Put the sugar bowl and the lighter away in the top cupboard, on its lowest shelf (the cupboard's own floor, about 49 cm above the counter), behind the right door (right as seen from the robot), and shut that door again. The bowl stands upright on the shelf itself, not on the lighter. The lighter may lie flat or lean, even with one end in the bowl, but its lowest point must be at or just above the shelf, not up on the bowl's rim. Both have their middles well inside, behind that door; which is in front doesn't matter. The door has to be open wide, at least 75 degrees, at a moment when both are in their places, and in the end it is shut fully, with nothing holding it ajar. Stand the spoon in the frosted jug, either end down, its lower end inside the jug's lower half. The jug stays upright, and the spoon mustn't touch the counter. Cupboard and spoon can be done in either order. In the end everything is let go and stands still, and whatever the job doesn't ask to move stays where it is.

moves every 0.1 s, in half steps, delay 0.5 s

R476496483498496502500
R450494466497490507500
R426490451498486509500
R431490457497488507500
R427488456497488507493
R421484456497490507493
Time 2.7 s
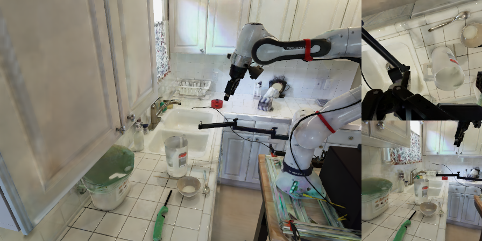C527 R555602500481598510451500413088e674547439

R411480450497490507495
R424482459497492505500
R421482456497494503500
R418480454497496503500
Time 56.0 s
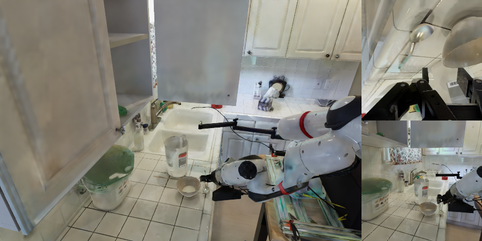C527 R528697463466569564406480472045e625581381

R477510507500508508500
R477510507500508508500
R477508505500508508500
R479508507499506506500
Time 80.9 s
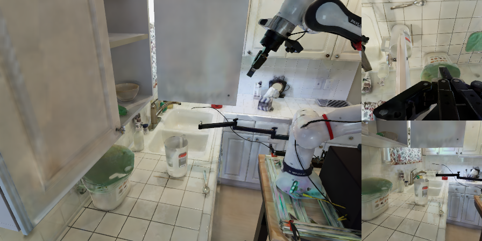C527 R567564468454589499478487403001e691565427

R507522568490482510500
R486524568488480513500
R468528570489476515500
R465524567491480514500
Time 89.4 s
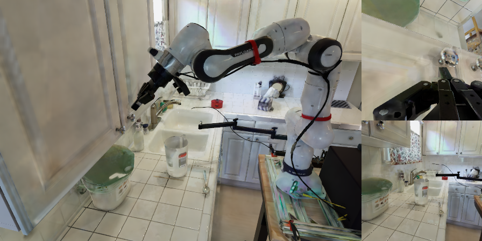C527 R453582426434574484524500403001e613536450

R486484509500506502500
R486484509500506502500
R486484509500508502500
R486484509500508502500
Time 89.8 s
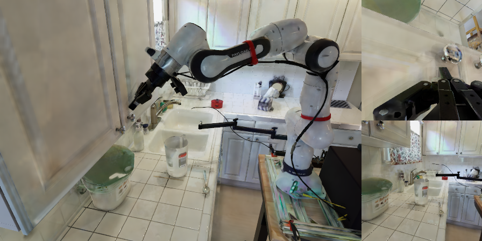C527 R451582427434574484524501403001e611537450

R486484509500506502500
R486484511500506502500
R486484511500506502500
R513496503502504500500
R540506495504500499500
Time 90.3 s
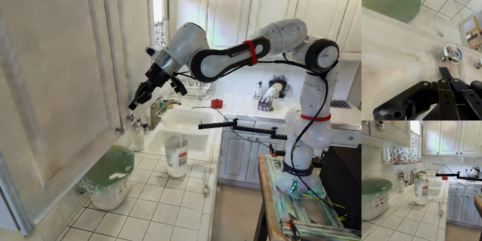C527 R451582427434574485524501403001e611537450

R561516491503498497500
R585530496509494494500
R603536502515492493500
R612538508519490492500
R612550517522488489500
R609560523526486486500
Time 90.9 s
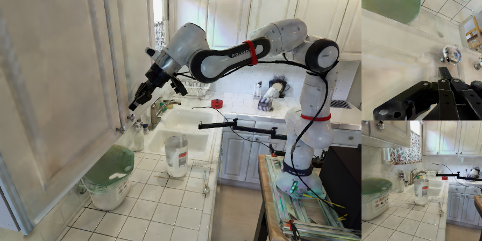C527 R451583426435574484524501403001e611537450

R604568529527484482500
R584550527522488487500
R578552530523486485500
R575556535525484484500
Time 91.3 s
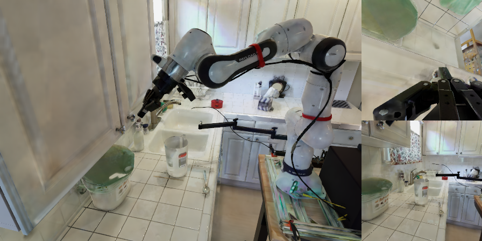C527 R460589425439578485529504404001e616536450

R578566538527482482500
R578570540529480482514
R579574542528480480507
R579572542528480480500
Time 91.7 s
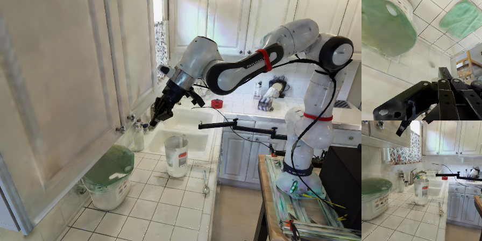C527 R470599426446583488536511407001e621535450

R577572543528480480506
R574572541529480482510
R572574542529480482507
R558550532521486485500
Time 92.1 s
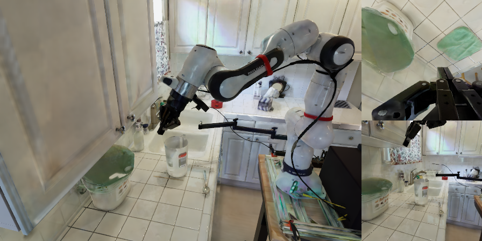C527 R477612430456589494548518414012e622535450

R556552533521486485510
R557556535523486485510
R559568538525484482507
R550554532521488485500
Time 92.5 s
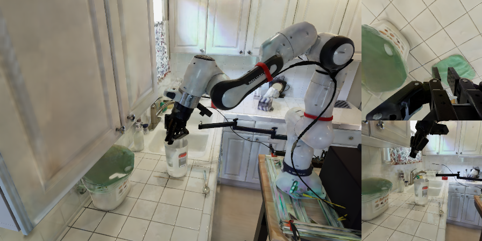C527 R485625434465594500559522422018e622535450

R550558532521486485509
R552560534524484487510
R557570537527482484508
R549556530522486487500
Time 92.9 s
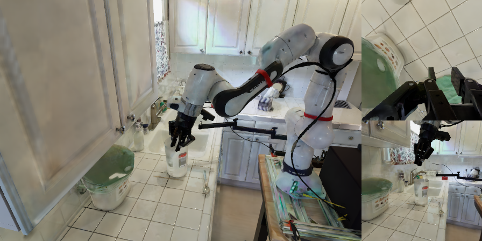C527 R490633437471596506565524428029e622535450

R548558531522486487510
R546558533524484489510
R551568538526482486507
R544554532522486489500
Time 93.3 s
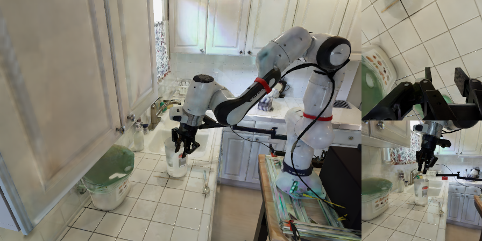C527 R497644442479597514573525437038e619535450

R544556532520488489509
R542558534522486489510
R545568537524484489507
R539554530521488491500
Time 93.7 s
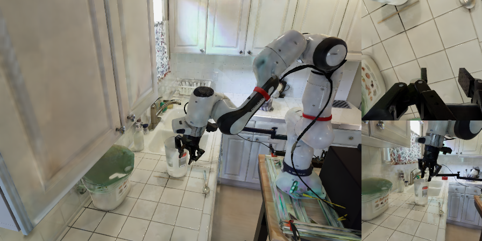C527 R501653445484597521579525444048e616536450

R539558530521490491505
R539560530521488491505
R542568534523486491500
R536554527519490494500
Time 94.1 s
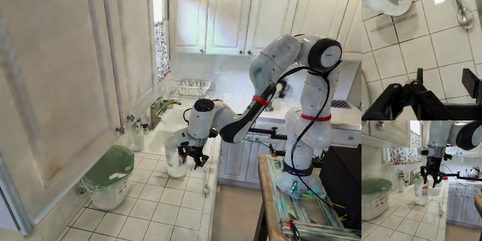C527 R507663449489595529586523454057e612537450

R536556527519490492500
R537558529521490491500
R540566534522488489500
R535552531519492492500
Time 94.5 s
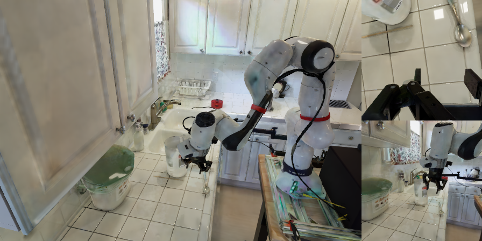C527 R513675453494592538592520466062e605539450

R536554533520492489500
R537556537522490489500
R535560539524488489500
R527550531521490491500
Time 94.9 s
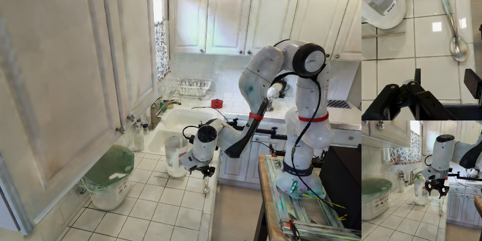C527 R517684456497590544595516474062e599541450

R520544528519492494500e457528501
R514534526518494496500e464526502
R509526525518494496500
R507522523514496497500
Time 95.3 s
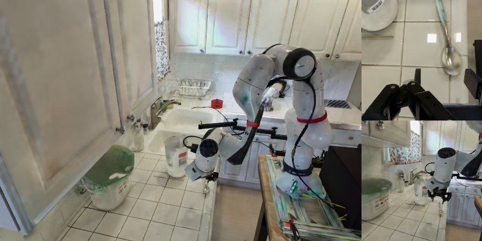C527 R524696461502586552598508483062e591546449

R502516520512496499500
R500512518511498502500
R499506516511498504500
R499504516511498504500
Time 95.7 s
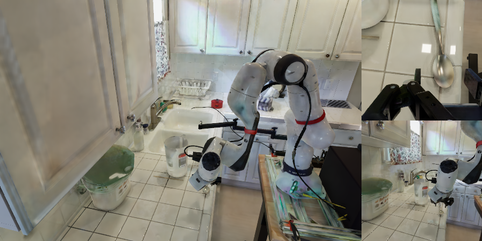C527 R528704463504582557599503488062e585550448

R499502515511498504500
R499502515511498504500
R496498511509500504500
R496494509508500507500
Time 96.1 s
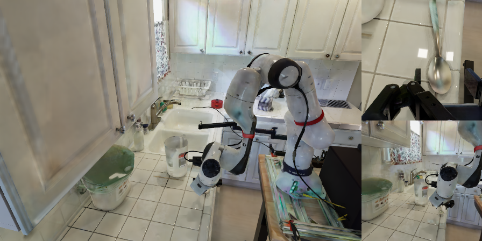C527 R530708465506580560600499491062e581553448

R493488508508502509500
R491486508508502509500
R491484508506502509500
R491484506506502509500
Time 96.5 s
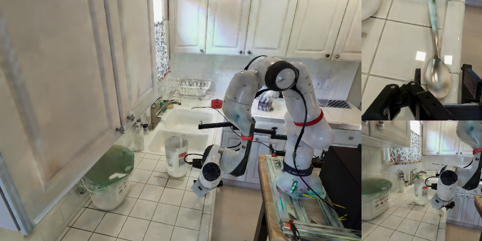C527 R531711466507578562600496493062e578555448

R495486505506500507500
R498488502503500505500
R500490500
R502490500
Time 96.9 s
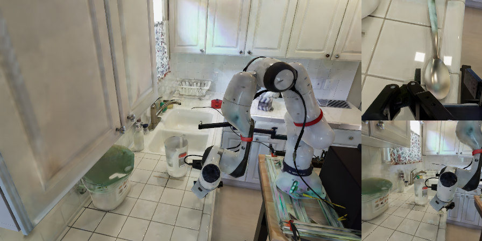C527 R531712467507578562600496493062e577556448

R502490502
R502492502
R504494501
R508498500
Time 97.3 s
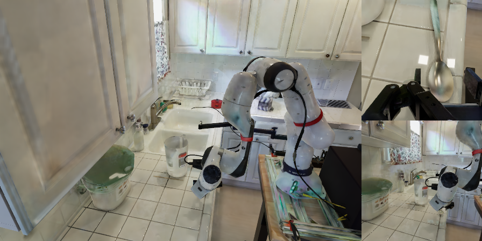C527 R530711467505577564600500493062e578556448

R509500502
R506500501
hold
hold
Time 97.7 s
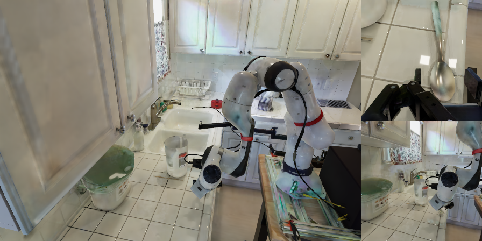C527 R529710467504576564600500493062e578555447

hold
hold
hold
R500516502
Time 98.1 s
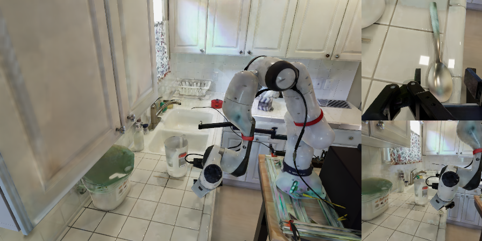C527 R530710467505576564600500493062e578555448

R501528506
R502536508500498500500
R502544508
R501544506
R499544504
R495542503
R492542502
R490544502
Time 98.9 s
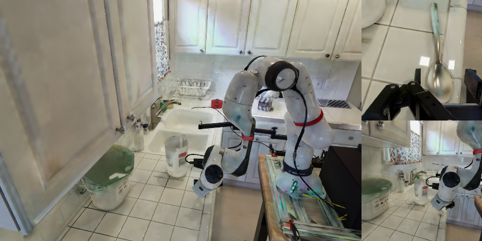C527 R530710468504576565600500494062e578555448

R488540501
R486536501
R485530499
R485528499
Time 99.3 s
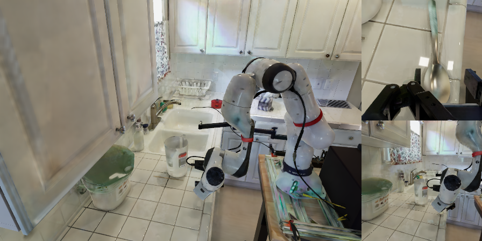C527 R532713469504576565600499495062e576557448

R485526499
R485524499
R488522501
R492516500
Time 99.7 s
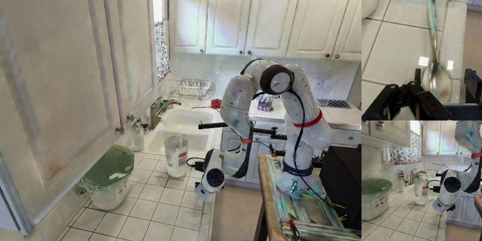C527 R532715469504576565600499495062e575558448

R496510499
R497502497
R500498498
R500494498
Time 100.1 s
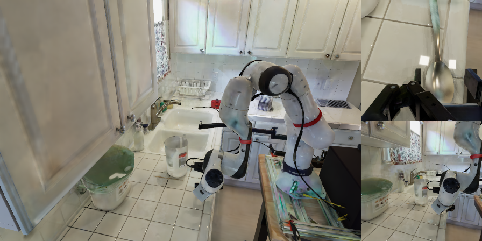C527 R531717469504576565600500494062e574559448

R502494500
R502494502
R502494502
R502494502
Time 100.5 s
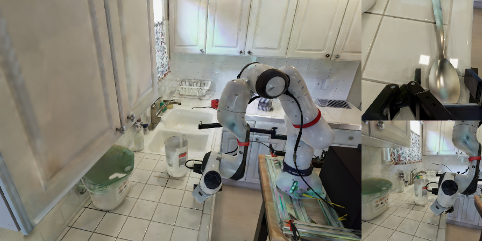C527 R530719469504576564600500493062e572561448

R502494502
R502494502
R502494502
R502494502
R502494502
R504494501
R504496501
R506498501
R504498501
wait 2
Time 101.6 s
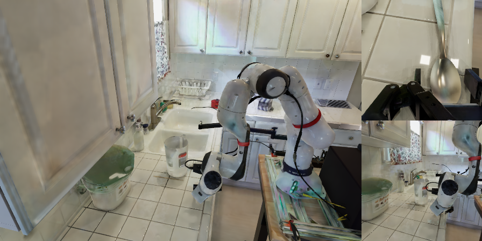C527 R530719469504576564600500494062e572561447

hold
hold
R500500500500498498460
R500500500500498498460
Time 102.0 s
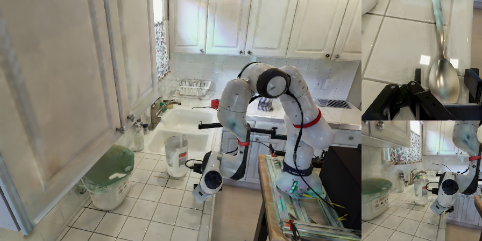C527 R530719469504576564600500494062e572561447

R500500500500498498460
R500500500500498498460
R500500500500498498461
R500502500500498498464
R500500500500498498464
